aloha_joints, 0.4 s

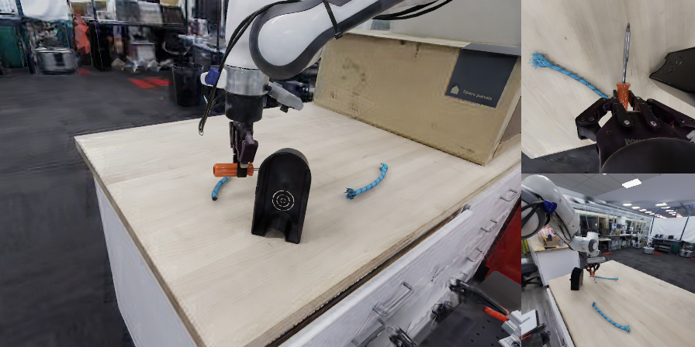R joints -20 34 44 -104 -26 125 -39, 607 209 72, -2 2 -100, -95 32 2, 29. Camera 103 558 390, 69 -56 -47, -59 -80 9
[-0.354, 0.595, 0.769, -1.808, -0.452, 2.182, -0.672, 0.33]

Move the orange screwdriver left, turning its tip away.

[-0.317, 0.638, 0.815, -1.777, -0.542, 2.146, -0.958, 0.00]
